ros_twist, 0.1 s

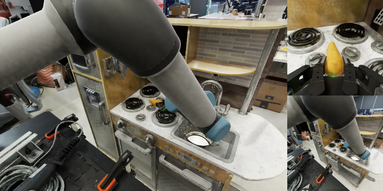R 775 55 29, 17 85 -50, 98 -19 -1, 32. Camera 212 -320 516, 63 56 -54, 64 -77 -4

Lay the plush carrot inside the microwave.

twist: {linear: {x: 0.000, y: 0.000, z: 0.000}, angular: {x: 0.00, y: 0.00, z: 0.00}}
gripper: {position: 0.000}
